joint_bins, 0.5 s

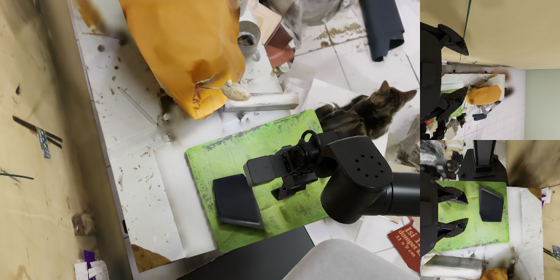R joints -11 -46 49 -134 32 71 70, 285 -157 65, 5 23 -97, 98 -18 1, 42. L joints -1 161 17 -80 171 67 12, 485 228 660, 57 -9 -82, -16 -99 0, 92. Camera 212 38 1029, 23 -11 -97, -45 -89 0

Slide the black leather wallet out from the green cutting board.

118 133 153 127 153 144 141 114 128 128 128 128 128 128 128 255
